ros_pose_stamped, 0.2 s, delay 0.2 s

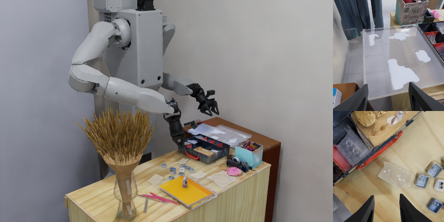R 536 -136 85, 15 22 -96, 82 -58 -1, 30. L 410 249 123, 89 -13 -44, -14 -99 1, 51. Base. Camera 1762 -1298 884, -71 62 -34, 66 75 0
right_pose: {position: {x: 0.5364, y: -0.1361, z: 0.0853}, orientation: {x: -0.881, y: -0.455, z: -0.116, w: 0.063}}
right_gripper: {position: 0.0303}
left_pose: {position: {x: 0.4096, y: 0.2489, z: 0.1235}, orientation: {x: 0.846, y: -0.058, z: 0.528, w: 0.041}}
left_gripper: {position: 0.0507}
base: {forward: 0.0000, left: 0.0000, turn_left: 0.000}

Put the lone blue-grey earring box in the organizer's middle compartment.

right_pose: {position: {x: 0.5342, y: -0.1853, z: 0.0872}, orientation: {x: -0.918, y: -0.374, z: -0.120, w: 0.049}}
right_gripper: {position: 0.0321}
left_pose: {position: {x: 0.4097, y: 0.2488, z: 0.1235}, orientation: {x: 0.846, y: -0.057, z: 0.528, w: 0.040}}
left_gripper: {position: 0.0500}
